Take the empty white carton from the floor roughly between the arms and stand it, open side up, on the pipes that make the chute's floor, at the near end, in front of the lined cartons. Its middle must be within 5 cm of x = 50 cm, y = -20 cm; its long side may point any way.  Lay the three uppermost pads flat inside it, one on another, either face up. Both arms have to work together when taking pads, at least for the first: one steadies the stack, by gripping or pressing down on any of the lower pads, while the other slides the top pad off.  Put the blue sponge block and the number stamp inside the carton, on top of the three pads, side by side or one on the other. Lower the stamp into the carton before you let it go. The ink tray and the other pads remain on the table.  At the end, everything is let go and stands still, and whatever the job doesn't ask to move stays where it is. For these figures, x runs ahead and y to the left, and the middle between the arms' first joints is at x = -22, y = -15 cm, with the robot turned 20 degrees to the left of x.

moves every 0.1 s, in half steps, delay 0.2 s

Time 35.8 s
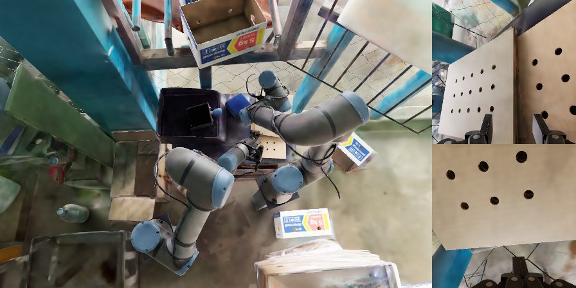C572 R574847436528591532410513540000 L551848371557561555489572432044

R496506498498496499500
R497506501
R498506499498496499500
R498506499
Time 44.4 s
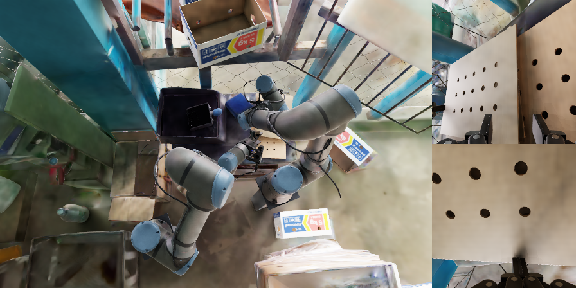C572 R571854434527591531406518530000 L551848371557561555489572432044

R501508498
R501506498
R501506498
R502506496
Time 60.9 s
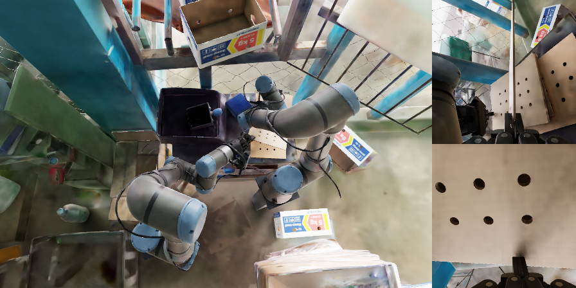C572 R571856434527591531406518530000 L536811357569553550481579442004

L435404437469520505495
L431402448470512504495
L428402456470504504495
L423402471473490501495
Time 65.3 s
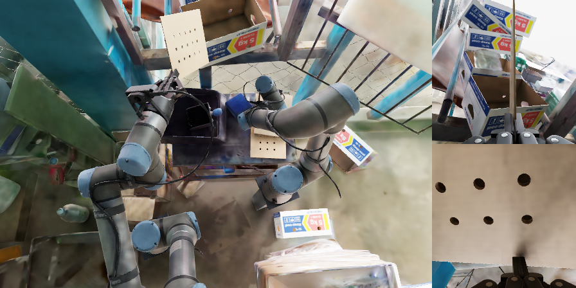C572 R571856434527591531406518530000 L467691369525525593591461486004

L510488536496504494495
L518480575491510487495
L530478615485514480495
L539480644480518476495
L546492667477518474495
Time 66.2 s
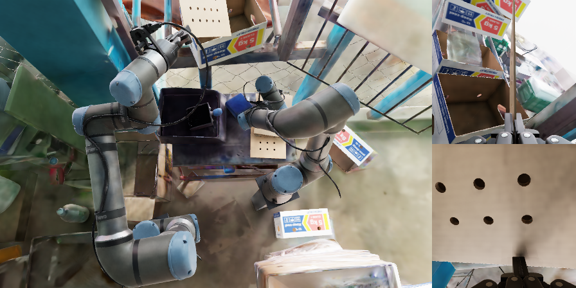C572 R571856434527591531406518530000 L477688407545533583578439482004

L542542610482512483495
L528530568488506488495
L514514531494502493495
L506504507
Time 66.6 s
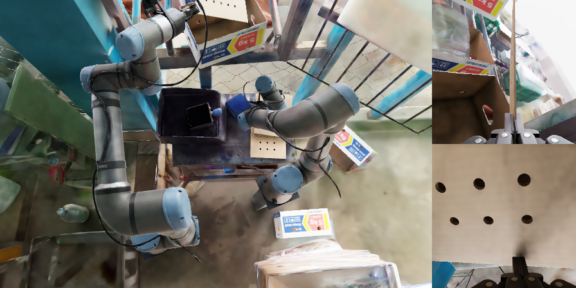C572 R571856434527591531406518530000 L485695431556537574567428484004

hold
hold
hold
L513564515494502504495
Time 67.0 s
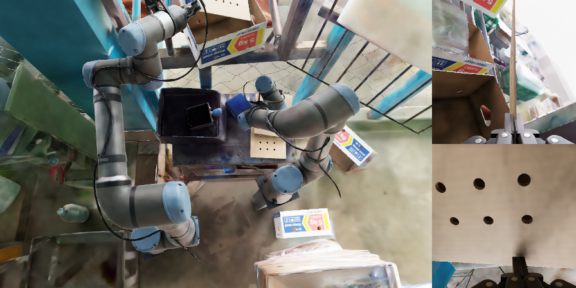C572 R571856434527591531406518530000 L486696434557537573566426485004

L537680535481504513495
L545728536475506515495
L530650521484504510495
L508546506
hold
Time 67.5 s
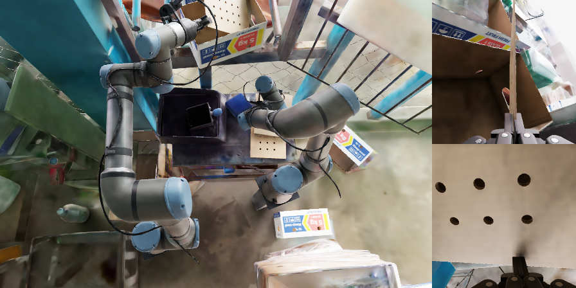C572 R571856434527591531406518530000 L492723438557548567570429491004

hold
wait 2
L506506501494494499495
L513510501488490497495
L521514503483484494495
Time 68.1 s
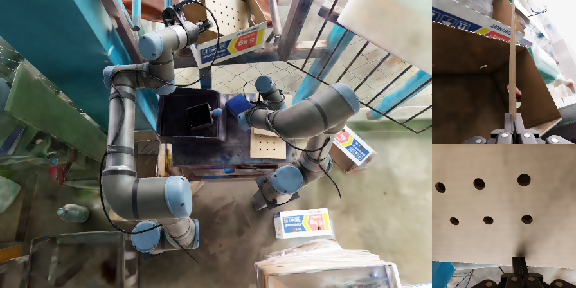C572 R571856434527591531406518530000 L493726439556549567571430492004

L522514504483484494495
L527514504483482494495
L527514504483482494495
L527516504481482493495
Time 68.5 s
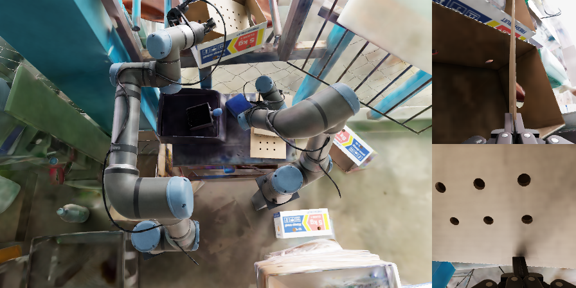C572 R571856434527591531406518530000 L496729439552554567569428505004

L525516503481482493495
L522512504485486495514
L521510503490490498500
L514508502494496499506
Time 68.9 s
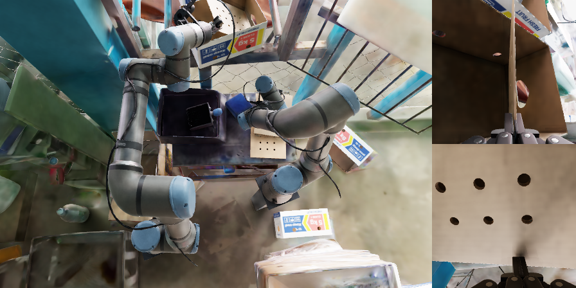C572 R571856434527591531406518530000 L501732440546559566565426521004

L513508501
L504510500490504507500
L499514497483510512506
L491516496476516518513
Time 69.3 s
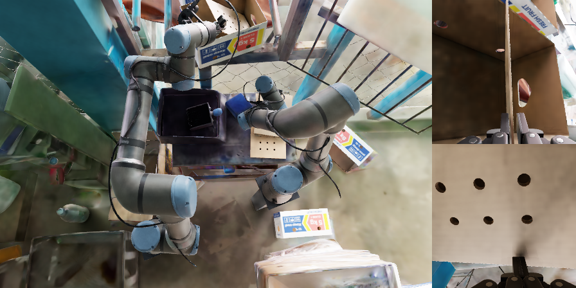C572 R571856434527591531406518530000 L504733440545562564564427526011

L486518496473518520513
L485522495472516522511
L481528493470516521505
L488522497481510513500
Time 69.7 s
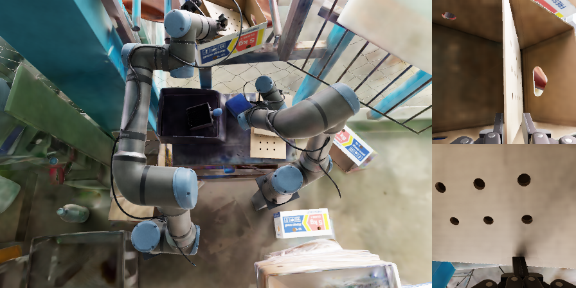C572 R571856434527591531406518530000 L502737439543575550574439529023

L488520497481510513500
L485524495480508515500
L485520493480508515500
L485502493485506508500
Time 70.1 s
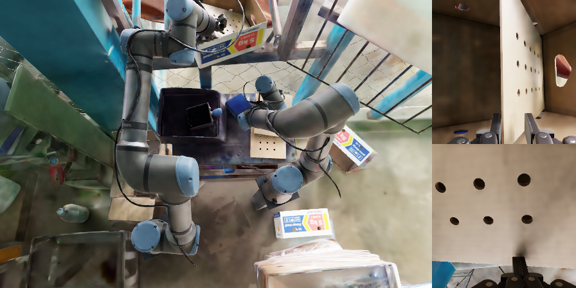C572 R571856434527591531406518530000 L500741438537586536582451531027

L483484494489504506500
L477458494497504503500
L475442493504502500500
L478428490513500495500
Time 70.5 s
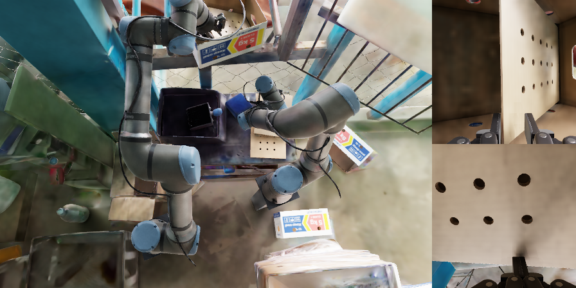C572 R571856434527591531406518530000 L497740437533591526586459532027

L484420486519500493500
L492448490513500495500
L495478496505500498500
hold
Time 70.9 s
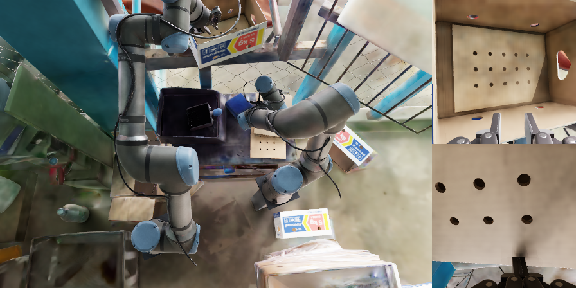C572 R571856434527591531406518530000 L494729436535588532585455528027

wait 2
L499498497502500501500
L503498495506506501500
L506496487514512504500
L512494479520520505500
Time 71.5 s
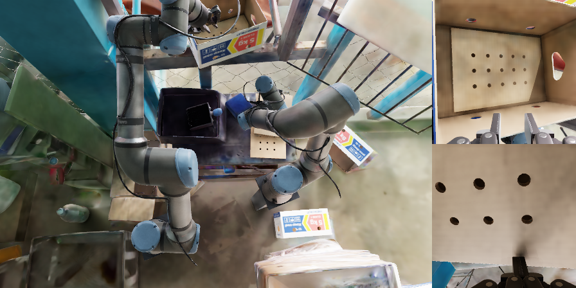C572 R571856434527591531406518530000 L494728435536587533585455527027

L517496468524524509500
L519500460528528511500
L519504449532530512500
L516508441534532512500
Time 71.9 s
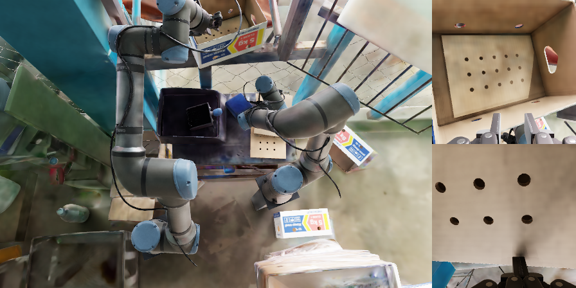C572 R571856434527591531406518530000 L496728432537584540589456511027

L517514435535532514500
L517518431535532514500
L515522430533528515500
L510524430529526513500
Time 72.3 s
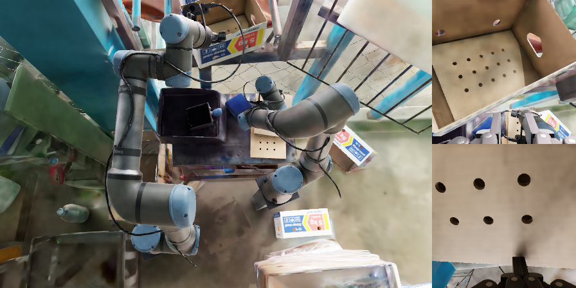C572 R571856434527591531406518530000 L499730422539578549592464484027

L511522439524520511500
L507518452518516508500
L505512469511510505500
L501504483505506503500
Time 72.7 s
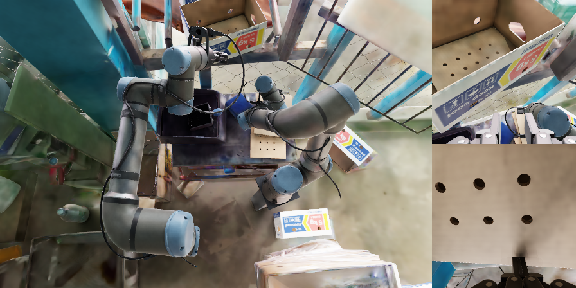C572 R571856434527591531406518530000 L500734410541572556591475465027

L501500494
L502498496
hold
hold
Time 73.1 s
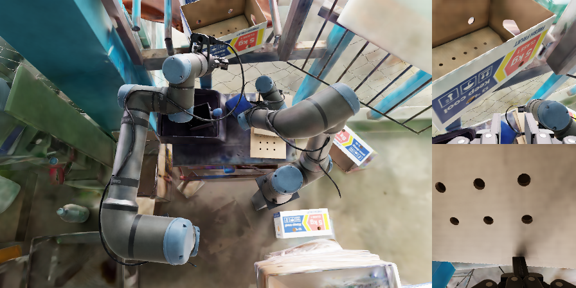C572 R571856434527591531406518530000 L501735407542570557590478461027

hold
L503508499501500503500
L508538497502504505500
L515580492504508511500
L523626484506514516500
L527658471508518521500
L528686454509522524500
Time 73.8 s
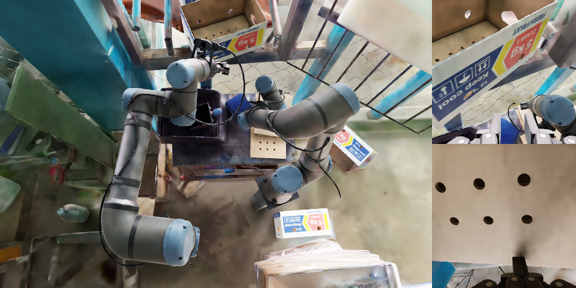C572 R571856434527591531406518530000 L503744406541571557589483458027

L526702430510524527500
L522710409509526528500
L515706388510528531500
L504696372511528529500
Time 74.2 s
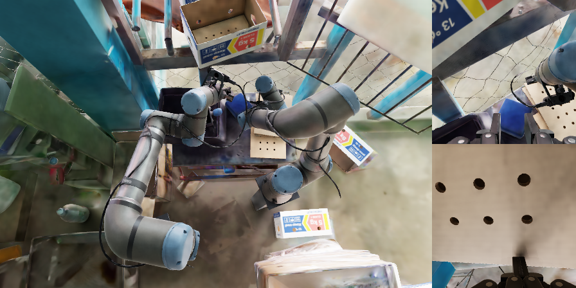C572 R571856434527591531406518530000 L507778397538574556584499446027

L494678361511526529500
L487654357508524526500
L481626365507522523500
L478598382507520519500
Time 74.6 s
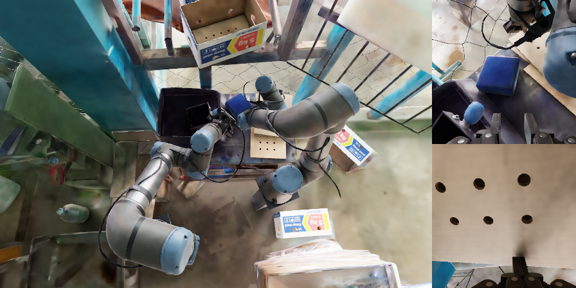C572 R571856434527591531406518530000 L508812373533576555572518433027

L480570409506514516500
L488542441502508510500
L494518475
L499506493
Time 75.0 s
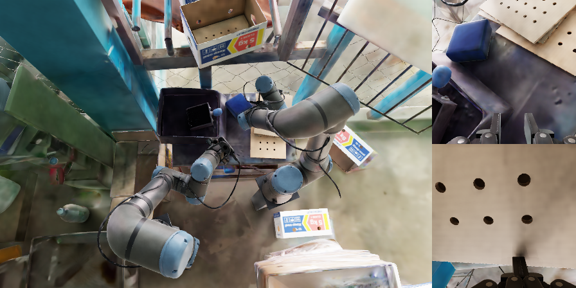C572 R571856434527591531406518530000 L504829353531578555561528426027

hold
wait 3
L510502507504506502500
L537504526511520505500
L577510549521538512500
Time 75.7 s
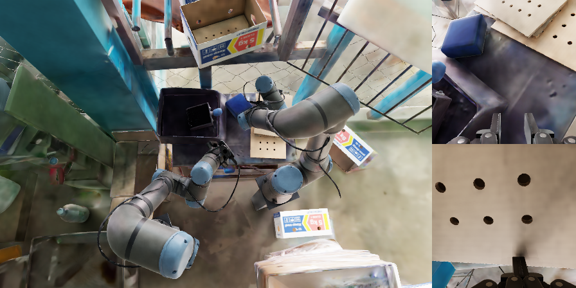C572 R571856434527591531406518530000 L504830351530578555560529425027

L616522565530554516500
L642540566537564519500
L653558555544568520500
L651572537545564521500
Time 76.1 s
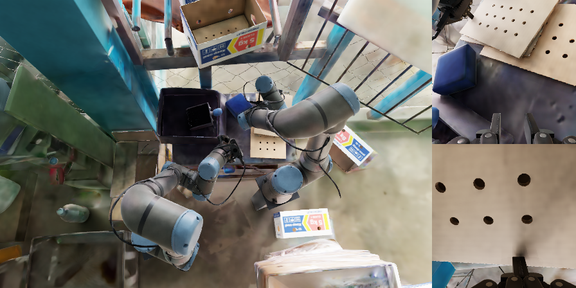C572 R571856434527591531406518530000 L519833360539573557538544418027

L635578518542558519500
L608570506534546516500
L569548499522530510500
L530522496510512502500
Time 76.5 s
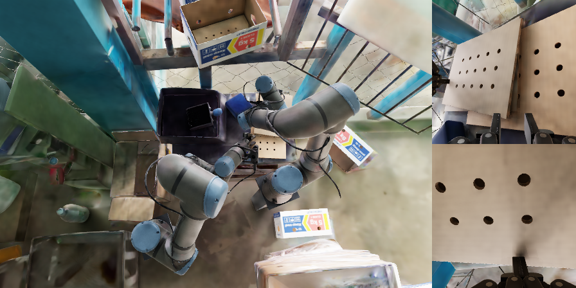C572 R571856434527591531406518530000 L545845366552563557500567426027

L507504499
hold
hold
hold
